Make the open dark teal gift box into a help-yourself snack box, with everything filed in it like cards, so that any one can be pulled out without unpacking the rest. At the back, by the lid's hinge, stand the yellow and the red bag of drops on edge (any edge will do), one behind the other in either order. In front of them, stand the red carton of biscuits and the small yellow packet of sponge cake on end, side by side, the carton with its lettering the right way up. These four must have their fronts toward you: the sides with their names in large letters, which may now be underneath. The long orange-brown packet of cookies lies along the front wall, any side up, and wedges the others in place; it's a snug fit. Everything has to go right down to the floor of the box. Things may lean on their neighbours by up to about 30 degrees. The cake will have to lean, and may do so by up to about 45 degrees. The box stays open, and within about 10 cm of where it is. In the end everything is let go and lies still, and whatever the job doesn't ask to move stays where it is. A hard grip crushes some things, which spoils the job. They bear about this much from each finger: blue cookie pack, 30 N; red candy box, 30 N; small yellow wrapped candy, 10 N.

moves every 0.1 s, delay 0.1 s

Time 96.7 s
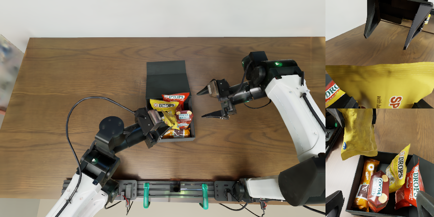C570 R533637304414551497492493599074 L504632288583526550553495415041

R570500531502525500500 L480488521487455506500
R572499526501526500500 L474499525485450507500
R563500519500522500500 L471516526484448508500
R553499514500519500500 L470525526485446508500
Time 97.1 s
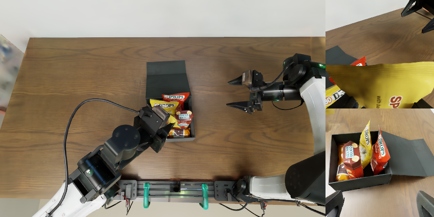C570 R557637313417551523522492597074 L502631290555546570581492441041

R537499509500513500500 L469536523487446507500
R526499507500509499500 L470542520489447506500
R515499506501505499500 L474542516492454503500
R509499505 L480537513496461500500
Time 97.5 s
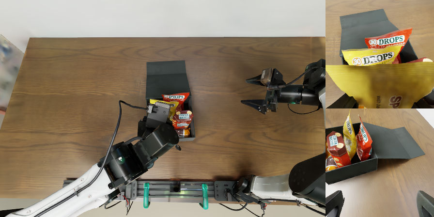C570 R566637314420551532533492594074 L496648295510566574599501486041

R506499505 L486524509500471498500
R505499504 L490516506501479498500
R505499504 L494505504503487498500
R506499504 L496500503504492498500
